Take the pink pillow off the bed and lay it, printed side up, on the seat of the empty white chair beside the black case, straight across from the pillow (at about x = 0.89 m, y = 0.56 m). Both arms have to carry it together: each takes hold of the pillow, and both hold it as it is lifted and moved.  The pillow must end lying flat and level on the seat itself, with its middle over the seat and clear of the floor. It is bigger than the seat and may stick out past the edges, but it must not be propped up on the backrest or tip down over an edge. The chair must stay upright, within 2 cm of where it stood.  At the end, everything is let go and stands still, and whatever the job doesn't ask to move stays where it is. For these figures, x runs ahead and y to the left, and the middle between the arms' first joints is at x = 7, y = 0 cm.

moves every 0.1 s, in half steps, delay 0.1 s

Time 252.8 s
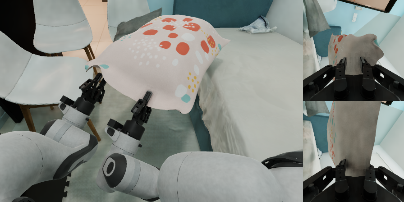C544 R498604367541454579478411460039e552566261 L447604394544455577477411461032e445565249

R422500490500482500490 L404500456500482500490
R426500492498482501490 L410500455500482500490
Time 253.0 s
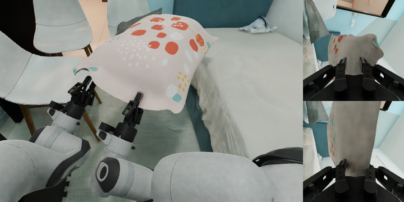C544 R491604366538454581480411459039e550566262 L440604390540454579479411459032e446565246

R426498494498482501490 L411500457500482500490
R427500499498480501490 L413500460500480500490
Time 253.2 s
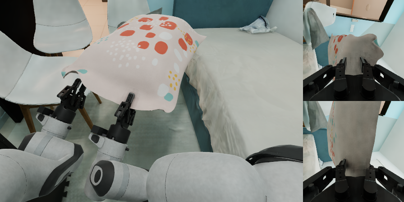C544 R482604365531454583484411457039e548566264 L428604385534454582483411458032e447566242

R426500501499480503490 L413500460500480500490
R428500502500480500490 L418500462500480500490
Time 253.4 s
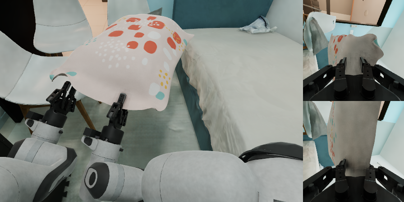C544 R476604364526454585486411457039e547567265 L421604382529454584485411457032e448566239

R428498500500480500490 L418500462500482500490
R427500503498480501490 L419500464500480500490
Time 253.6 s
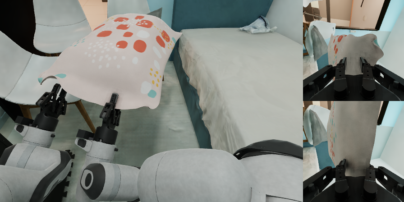C544 R467604364518454587490411455039e545567267 L411604377521454586489411456032e450567237

R425500504498480501490 L419500464500480500490
R423502505498482501490 L420502466500480500490
